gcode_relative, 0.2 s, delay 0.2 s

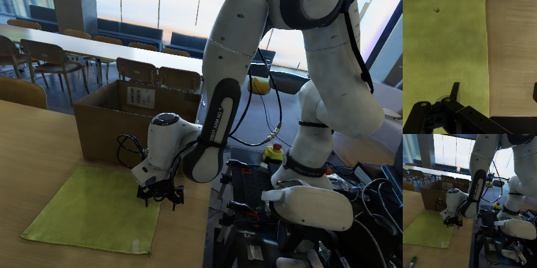R 447 147 30, -1 -1 -100, -100 -9 2, 88. Camera 336 584 603, 4 -86 -50, -98 -14 16

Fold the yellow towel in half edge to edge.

G91 G1 X0.1 Y0.1 Z-0.4
